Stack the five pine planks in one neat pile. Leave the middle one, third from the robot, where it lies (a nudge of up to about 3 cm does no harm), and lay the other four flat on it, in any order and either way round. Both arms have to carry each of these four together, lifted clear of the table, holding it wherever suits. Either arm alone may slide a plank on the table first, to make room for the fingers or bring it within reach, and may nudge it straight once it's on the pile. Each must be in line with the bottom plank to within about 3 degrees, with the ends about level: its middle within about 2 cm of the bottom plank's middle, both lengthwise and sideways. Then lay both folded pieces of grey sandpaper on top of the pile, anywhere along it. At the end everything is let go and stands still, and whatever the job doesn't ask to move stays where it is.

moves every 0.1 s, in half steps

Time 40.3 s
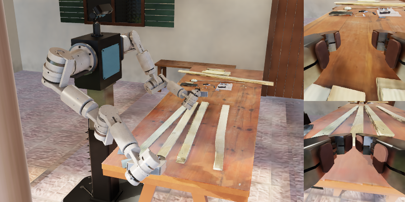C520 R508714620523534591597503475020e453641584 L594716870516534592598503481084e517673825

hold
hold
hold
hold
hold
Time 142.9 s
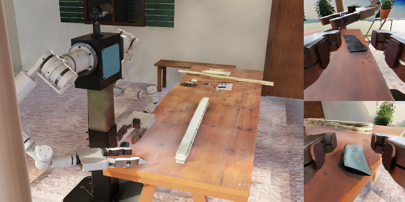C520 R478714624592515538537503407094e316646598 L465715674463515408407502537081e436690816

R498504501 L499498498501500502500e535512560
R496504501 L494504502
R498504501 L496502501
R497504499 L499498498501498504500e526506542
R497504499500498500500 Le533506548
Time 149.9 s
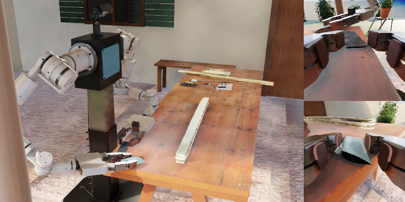C520 R476720624590514540540503408064e318650598 L463720673463514408407503538052e448692832

hold
hold
R500500500500500500495 L500502500
R500500500500500500495
R500500500500500500511
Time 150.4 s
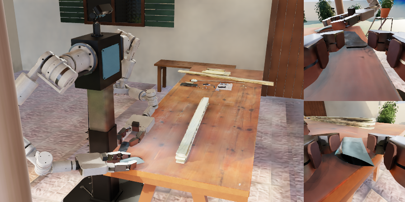C520 R476720624591515540540503408054e318650598 L463720673463514408407503538052e448692832

hold
R500500500500500500505
R500500500500500500506
R500500500500500500505
R500500500500500500505 L498502501
R500500500500500500506 L500504500
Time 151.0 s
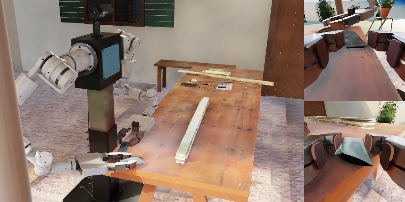C520 R476720624591514540540503408055e318650598 L463720673463514408407504538052e448692832

R500500500500500500506
R500500500500500500505
R500500500500500500505
R499500498500500500505
L500500500500500500495
R500500500500500500505 L498500501500500500495
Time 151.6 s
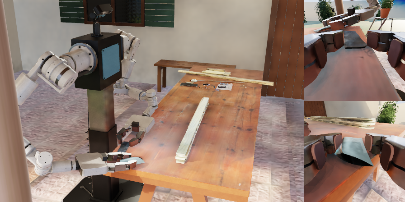C520 R476720624591514540540503408055e318650598 L463720673463514408407504538045e448692832

R500500500500500500505 L500500500500500500509
L500500500
L500500500500500500505
R500500500500500500505 L500500500500500500507
R500500500500500500505 L500500500500500500505
L500502500500500500505
R500496500 L500496500500500500505
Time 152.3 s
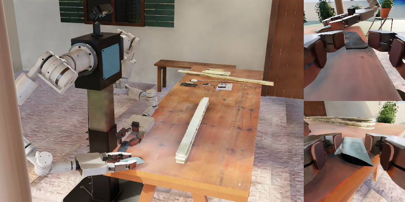C520 R476720624591514540540503408055e318650598 L463720673463514408407504538044e448692833

R500492500 L500492500500500500505
R500482500 L499482498500500500505
R500476500 L500476500500500500505
R500478500 L498476501500500500505
R500480500 L498478501
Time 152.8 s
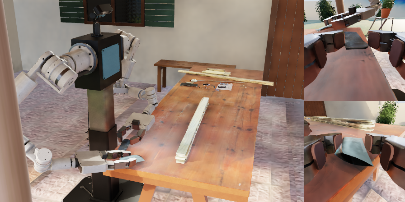C520 R476716624590515540540503408055e317647597 L464717673464515408407503537044e447692833

R500488500 L500488500500500500505
L500498500500500500505
L500498500498500501505
L500498500498500501506
L500500500500500500505
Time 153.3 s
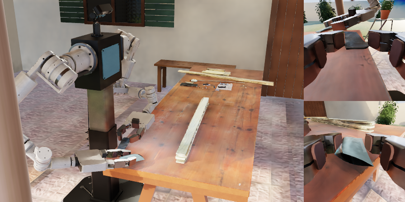C520 R476715624590515540540503408055e317647596 L464715673464514408407504537044e447692833

L500500500500500500505
L500500500500500500507
L500500500500500500506
R514498508500490500500 L517492506
R527498516499480498500 L535488515
R554494525498464494500 L570478527501500502505
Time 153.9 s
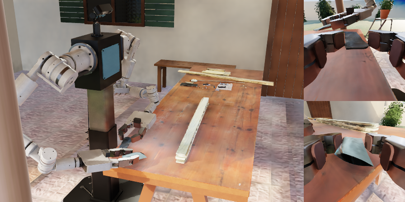C520 R480714627586514550550503413055e325649588 L467714676463515408408502538044e452692834

R579488535499448492500 L597470539501500502505
R590478531495452493500 L610466543
R593466532496462495500 L614466543503500501500
R586460536497470497500 L617464544
R590446537495476498500 L615464545
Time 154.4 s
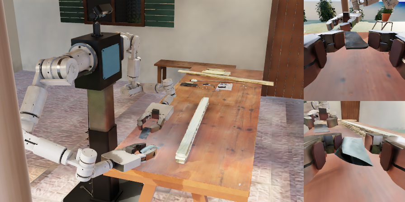C520 R501708637562513578578500438055e362661569 L496704688462514409408501539044e474691837

R582454538496480500500e613502465 L617472546502500499500
R584454537497480499500 L617478546
R587468540498482501500 L619488546
R592478543499486498500 L622498547
R589490546500488500500 L620498547499500498500
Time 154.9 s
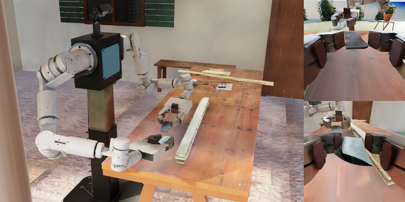C520 R523701648548515586587500451055e393663566 L527701700461515409408500539044e498682838

R591494545501490502500 L622498547
R590494548503490501500 L622500547499500498500
R593494544501490502500 L622500547
R583502540501492502500e625474537 L611502540
R572504539502492499500 L600502535499500498500
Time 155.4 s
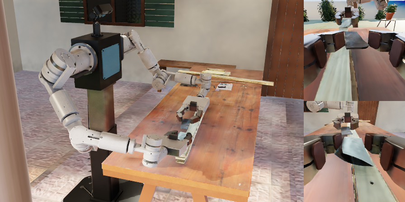C520 R544700659541515590591502459055e424661574 L554702712461515409408502540044e522667833

R552510526 L571512525
R538516516 L548514514
R516510515 L526510507
R508508505 L513502500
R503506501 L504504499
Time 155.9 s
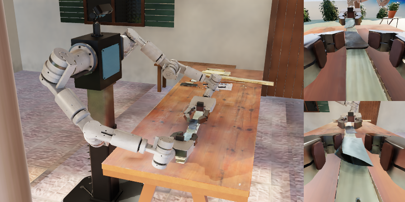C520 R552704663539515591592503461055e437658582 L566705716462516409408503539044e539646824

hold
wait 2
L500502500500500500500
R500502500 L500504500
R500504500500500500505 L500506500500500500506
R500504500500500500505 L500508500500500500506
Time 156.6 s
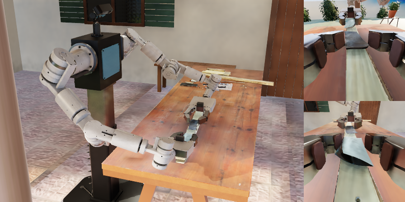C520 R552705663538515591592503461056e438658582 L566705716462516409408503539045e539646824

R501502502500500500514 L500506500500500500514
R500500500500500500514 L500502500500502500516
R500500500500500500514 L500500500500502500515
R500500500500500500519 L500500500498500501519
R500486500500500500508 L500488500498500501508
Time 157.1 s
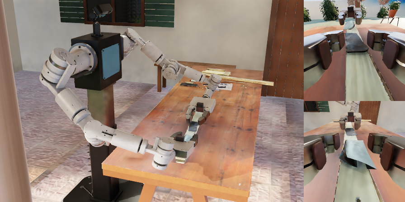C520 R552705663538515591592503461079e437658582 L566706716462516409408504539068e539647824

R500474500500500500510 L502472499500502500511
R495460493 L504460505
R493450488500500500508 L507450512500498500505
R486444467 L515444535e456562565
R476444447 L513448557
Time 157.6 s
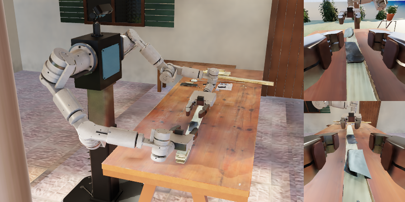C520 R550693659538515591592503461084e432656575 L567694721461515409408502539071e534654832

R479456450 L521458550502500499506
R486468456 L518466538
R492482479 L510482520
R500496494 L504496505
hold
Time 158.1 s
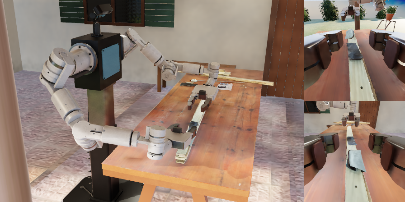C520 R547687651538516591592503461082e428654570 L571689728462517409408502539071e535651836

hold
hold
hold
hold
hold
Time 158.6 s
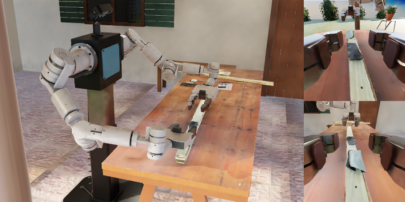C520 R547687651538515591592503461083e428654570 L571688728462517409408502539073e535651836

hold
hold
hold
hold
hold
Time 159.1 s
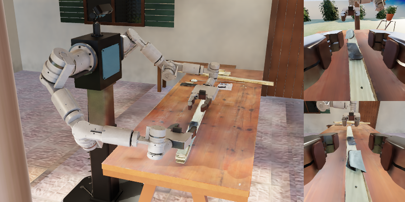C520 R547687651538515591592503461083e428654570 L571688728462517409408503539070e535651836

hold
L500500500500500500505
hold
hold
L500500500500500500505
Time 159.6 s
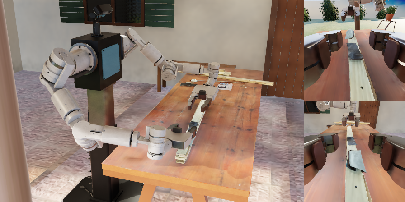C520 R547687651538515591592503461083e428654570 L571688728462517409408503539073e535651836

hold
hold
L500500500500500500506
hold
hold
